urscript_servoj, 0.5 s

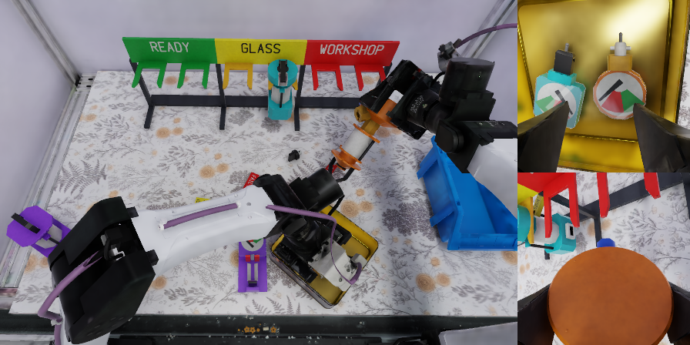R joints 0 91 69 -8 -12 31, 464 -246 207, 85 22 -49, -9 -84 -54, 87. L joints -59 119 89 -41 27 75, 205 -107 55, -23 -48 -85, -70 68 -20, 65. Camera 14 7 708, 50 0 -87, 1 -100 1
servoj([0.0032, 1.5960, 1.1999, -0.1321, -0.2062, 0.5475]) # right
rq_move(31) # right
servoj([-1.0261, 2.0720, 1.5459, -0.7185, 0.4693, 1.3006]) # left
rq_move(87) # left

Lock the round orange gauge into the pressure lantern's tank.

rq_move(134) # right
servoj([-1.0286, 2.0295, 1.4536, -0.6784, 0.4612, 1.2702]) # left
rq_move(85) # left
